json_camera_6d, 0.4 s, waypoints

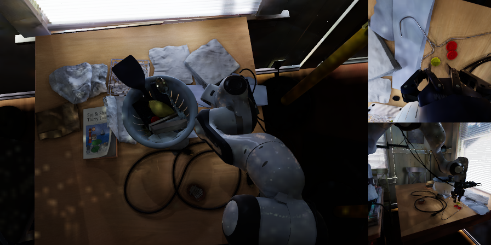R 140 -15 1282, -2 27 96, 28 93 -26, 50. Camera 1265, 0 -24 -97
{"arm": {"position": [0.140, -0.015, 1.282], "rotation": [0.960, -0.265, 0.093, 0.280, 0.925, -0.255], "gripper": 0.050}}

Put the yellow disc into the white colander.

{"arm": {"position": [0.143, -0.020, 1.297], "rotation": [0.960, -0.267, 0.085, 0.279, 0.931, -0.237], "gripper": 0.050}}
